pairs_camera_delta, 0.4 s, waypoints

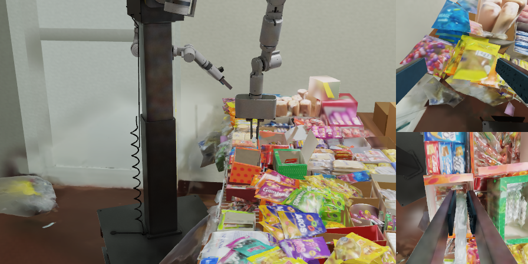R 234 15 1948, 3 85 52, 99 4 -12, 13. L 161 -270 2684, 67 56 49, 34 35 -87, 94. Base. Camera 829, 0 -94 -34

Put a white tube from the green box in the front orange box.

R: position x=-14 y=+49 z=+16 rotation rx=-0.3 ry=+0.2 rz=+0.1 grip=-13 | L: position x=+0 y=+0 z=+0 rotation rx=+0.0 ry=+0.1 rz=+0.0 | base forward=+0 left=+0 turn_left=+0.0
